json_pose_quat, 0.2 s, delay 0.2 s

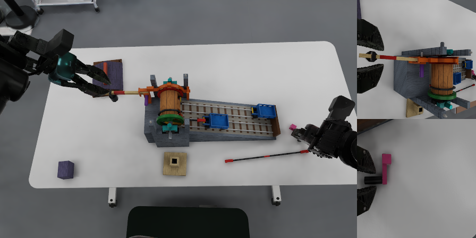R 429 -405 15, 32 -12 -94, -50 -87 -6, 23. L 532 249 199, 2 -64 -77, -100 -3 0, 25. Camera 146 -4 860, 39 4 -92, 2 -100 -4
{"right": {"position": [0.429, -0.405, 0.015], "rotation": [0.016, 0.950, -0.258, 0.173], "gripper": 0.023}, "left": {"position": [0.532, 0.249, 0.199], "rotation": [0.237, 0.673, -0.656, 0.246], "gripper": 0.025}}

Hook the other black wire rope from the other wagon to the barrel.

{"right": {"position": [0.419, -0.401, 0.043], "gripper": 0.024}, "left": {"gripper": 0.026}}
